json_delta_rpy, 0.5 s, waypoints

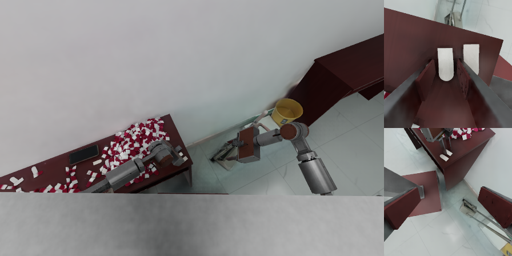R 389 -182 199, 9 56 -82, 99 -17 -1, 84. L 429 92 19, 23 -26 -94, -75 -66 0, 31. Base. Camera 63 -1 974, 51 1 -86, 1 -100 -1

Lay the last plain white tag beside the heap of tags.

{"right": {"position": {"x": 0.1, "y": -0.2, "z": 0.2}}, "left": {"position": {"x": -0.3, "y": -0.9, "z": 11.1}, "rotation": {"roll": -0.1, "pitch": -0.2, "yaw": 0.1}, "grip": 0.51}}
